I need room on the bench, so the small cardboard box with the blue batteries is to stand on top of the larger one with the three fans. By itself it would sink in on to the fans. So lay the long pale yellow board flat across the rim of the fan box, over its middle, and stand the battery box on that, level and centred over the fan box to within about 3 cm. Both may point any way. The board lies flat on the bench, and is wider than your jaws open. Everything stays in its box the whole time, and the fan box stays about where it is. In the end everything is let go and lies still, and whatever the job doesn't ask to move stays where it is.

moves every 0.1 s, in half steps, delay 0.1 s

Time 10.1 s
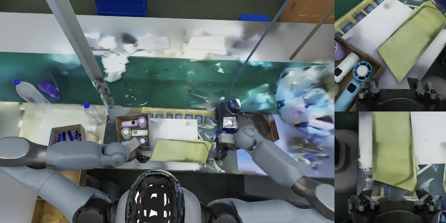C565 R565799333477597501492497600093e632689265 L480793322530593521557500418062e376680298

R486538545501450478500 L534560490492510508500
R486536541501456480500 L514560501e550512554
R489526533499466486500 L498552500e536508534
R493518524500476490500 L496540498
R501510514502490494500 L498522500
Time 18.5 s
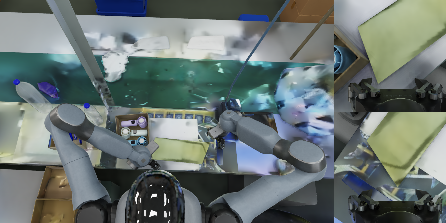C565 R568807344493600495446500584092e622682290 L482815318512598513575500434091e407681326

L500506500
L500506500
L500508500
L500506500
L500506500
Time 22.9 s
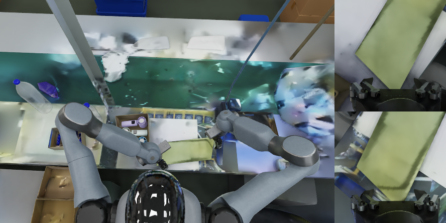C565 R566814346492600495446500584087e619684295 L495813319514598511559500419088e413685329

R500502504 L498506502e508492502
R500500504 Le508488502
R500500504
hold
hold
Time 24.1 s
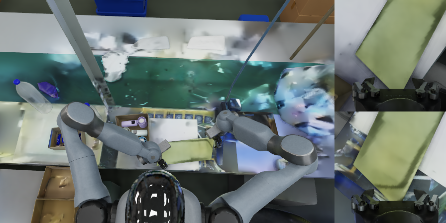C565 R567815348492600496445499584082e619685296 L495815320514598510559500419081e414685329

R500506496 Le514486501
R500506498
R502506498
R502506498
R502506500
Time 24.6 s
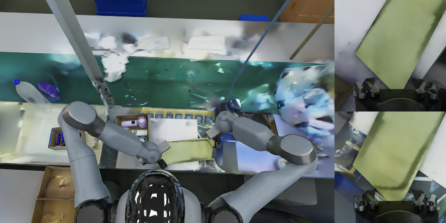C565 R566816347492600496445499583080e618685296 L495816319514598510559500419080e416684330

R502502500498500498494 L500500500500500500493
R500500500500500500494 L500500500500500500493
R500500500500500500495 L500500500500500500495
R500498500
R500498498
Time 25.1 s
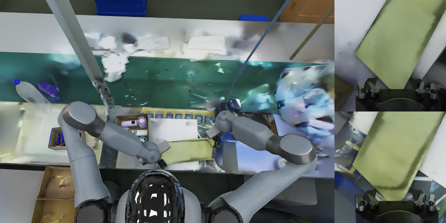C565 R566816347492600496445499583075e618685297 L495816319514598510559500419074e416684330

hold
hold
R500498496500500500488 L500500500500500500488
R498496496500500500488 L502500502500500500488
R498498496500500500479 L502500502500500500479
R498498496500500500481 L504500502500500500481
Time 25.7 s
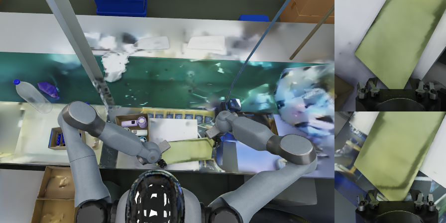C565 R566816347493600496445499583070e618685296 L494815319514599510559500419069e416684330

R498498496500500500481 L504500502500500500482
R496500496498500500481 L504500502500500500482
R496500496
hold
hold
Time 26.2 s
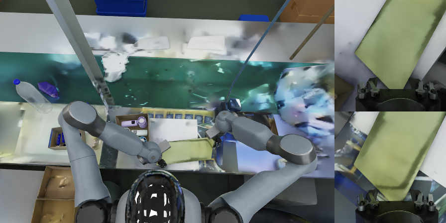C565 R566816347493600496445500583069e618685296 L494815320513599510559500419068e416683330

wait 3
R488498495498498504490 L510496506502500496490
R479496489498498506490 L519490511504500494490
R473486487498498506490 L523480515504500494490
R469478485496496506490 L527472517504500492490
R469466487496496506490 L527456519506500492490
R469458487498496506490 L527446515506500494490
R471460487498496506490 L527448517506500494490
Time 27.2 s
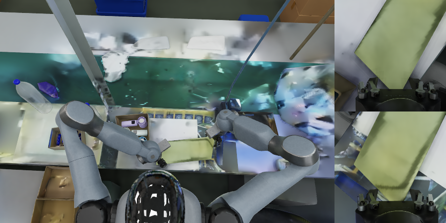C565 R566809347493600496445500584069e619683294 L494809320513599510559500419068e415680328

R471466485498496506490 L527456517506500492490
R471480485496496506490 L527470517506500492490e506474494
R469490485496496508490 L527480515504500494490e510480498
R471496485496496508490 L527486517504500494490
R471496487498496506490 L527488517506500492490
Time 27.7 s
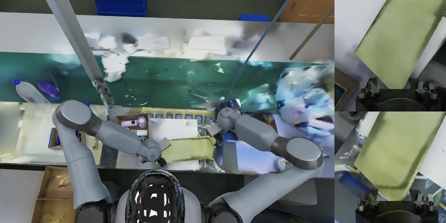C565 R566806347493600495445500584069e620682292 L494806319513599510559500419068e415676327

R471496489498496506490 L527488519506500492490
R471496487498496506490 L527488517506500492490
R471498487496496506490 L527488517504500492490
R471498487496496506490 L527488517504500492490
R469498487498496506490 L527488517504500492490
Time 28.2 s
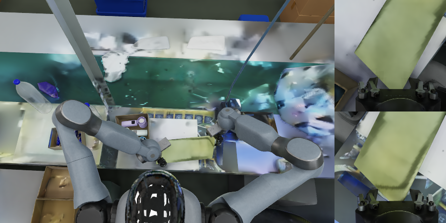C565 R566806347493600495445500584069e620682292 L494806319514599510559500419068e415676327

R471498489498496506490 L527488517506500494490
R471498487498496506490 L527488517506500494490
R471498487498496506490 L527486517506500492490
R471498487498496506490 L527486517504498492490
R471498487498496506490 L527486517504498492490
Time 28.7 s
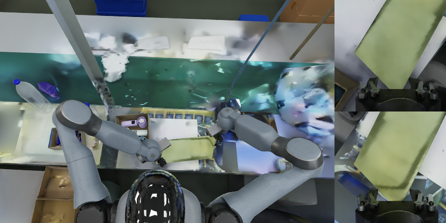C565 R566806347493600495445500584069e620681292 L494806320513599510559500419067e415675327

R471498487498496506490 L527488517504500492490
R471498489498496506490 L527488517506500492490
R471498489498496506490 L527486517506500492490
R471498489498496506490 L527486517504498492490
R471498489498496506490 L527488517504498492490
R471498487498496506490 L527488517506500492490
R471470487498496506490 L529460517506500492490
R471444489498496506490 L529434517504500492490
R450422496498496506490 L505412526506500492490
